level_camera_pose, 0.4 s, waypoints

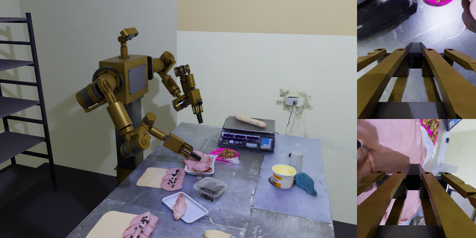R 119 864 1690, 84 54 -3, 53 -84 -2, 0. L 155 770 2065, 24 94 -23, -68 0 -73, 0. Camera 914, 0 34 94, 100 0 0
R530716673584554497553416498000 L539692766524594477432500427000

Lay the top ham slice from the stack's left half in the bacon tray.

R530717673584554497554416498000 L539692766524594477432499427000
